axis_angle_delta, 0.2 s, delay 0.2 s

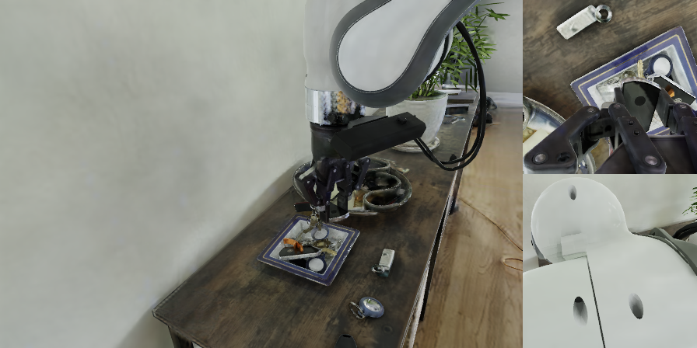R 586 -25 109, 0 0 -100, 46 89 0, 35. Camera 400 420 427, 54 -71 -45, -82 -57 -8

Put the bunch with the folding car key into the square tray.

position: 0.7 -0.2 -3.9; rotation: 0.47 -0.80 -0.36 0.3; gripper: 0.0
